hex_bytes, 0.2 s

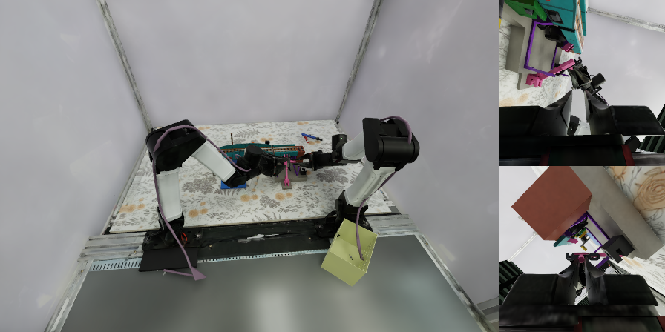R 205 614 683, -76 47 45, 7 75 -66, 11. L 136 570 629, 66 27 70, 9 -95 29, 28. Camera 707, 0 69 73, 100 0 0

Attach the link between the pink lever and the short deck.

7F98028057FB7FD806FFF800800800800800800AAA
